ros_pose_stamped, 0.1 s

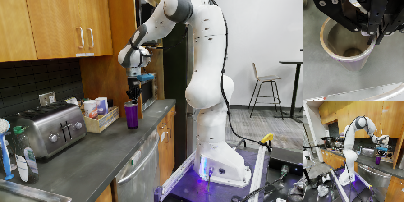R 511 -156 173, -1 6 -100, 7 -100 -6, 7. Camera -209 717 474, 55 -80 -25, -83 -55 -5
pose: {position: {x: 0.5114, y: -0.1561, z: 0.1734}, orientation: {x: -0.999, y: -0.033, z: 0.002, w: 0.029}}
gripper: {position: 0.0066}

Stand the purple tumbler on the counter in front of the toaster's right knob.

pose: {position: {x: 0.5130, y: -0.1573, z: 0.1755}, orientation: {x: -0.999, y: -0.028, z: 0.002, w: 0.027}}
gripper: {position: 0.0000}
